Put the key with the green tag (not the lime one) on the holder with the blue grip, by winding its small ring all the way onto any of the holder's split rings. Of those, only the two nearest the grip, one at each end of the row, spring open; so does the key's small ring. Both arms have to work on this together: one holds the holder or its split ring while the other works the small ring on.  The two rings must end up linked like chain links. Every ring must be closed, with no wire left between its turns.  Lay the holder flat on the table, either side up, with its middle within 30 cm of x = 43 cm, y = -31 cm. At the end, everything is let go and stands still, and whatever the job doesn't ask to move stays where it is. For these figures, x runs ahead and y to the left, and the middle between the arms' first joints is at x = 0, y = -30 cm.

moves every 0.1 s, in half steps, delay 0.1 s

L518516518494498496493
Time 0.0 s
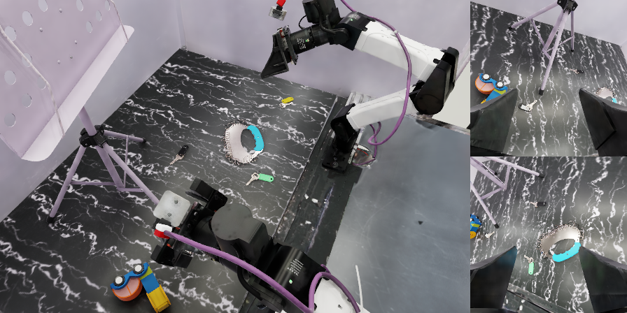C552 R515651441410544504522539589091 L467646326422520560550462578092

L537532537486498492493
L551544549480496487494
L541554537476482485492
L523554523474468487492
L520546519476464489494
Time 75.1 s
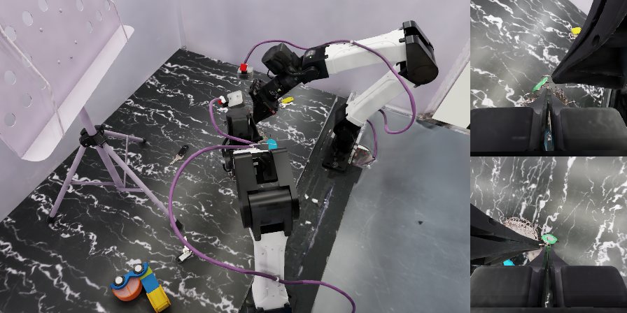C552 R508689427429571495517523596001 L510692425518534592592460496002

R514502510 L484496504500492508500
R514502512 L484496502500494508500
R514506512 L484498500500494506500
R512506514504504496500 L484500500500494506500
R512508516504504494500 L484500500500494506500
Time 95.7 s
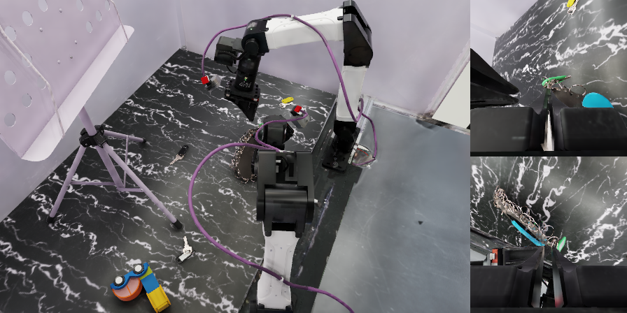C552 R506686426480596480508522597012 L518693427513534593569564467002

R532496507505512522500 L434490488489466456500
R528498507503512522500 L434486488489466454500
R526500507503512522500 L436484488489466454500
R526502509503512522500 L436482490489464456500
R524504509505512522500 L438482492489466456500
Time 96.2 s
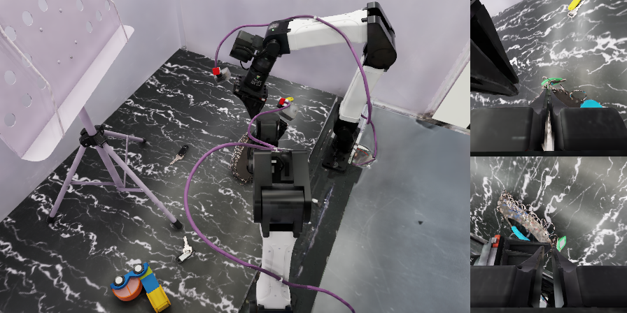C552 R507684426464591481508523597012 L517694427515535592584545469002

R524506507505512524500 L438484490489466456500
R522506507505512524500 L438482490489466456500
R520508509503512524500 L438484490489466456500
R518508508503514524500 L438482490489466456500
R516510508503514524500 L438484490491466456500
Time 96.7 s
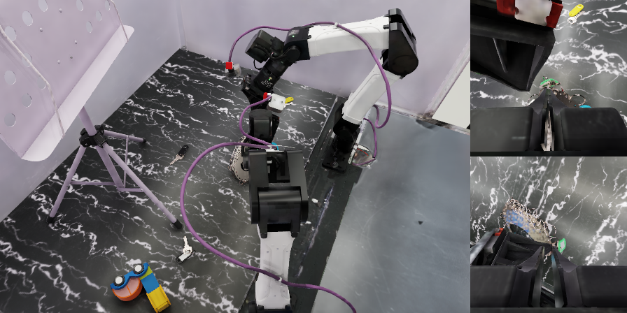C552 R509684426445582483506524597012 L516693427518535592595518474002

R516512508503514524500 L438484492491466456500
R514512508503514526500 L438486492489466454500
R514514510503514526500 L440486492489466454500
R512516510503514526500 L440488492489466454500
R510514510503514526500 L440492492489466456500
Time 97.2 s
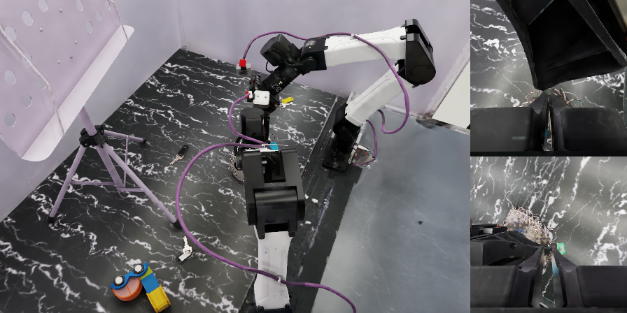C552 R509684426432572485506525597012 L515693427520534592598494480002

R508514510503514526500 L440494492489466456500
R508514510503514528500 L440496494489466456500
R508514510504514518500 L440496496489470468500
R508512512502512510500 L442498497491472480500
R506510514502512502500 L444498499492476490500
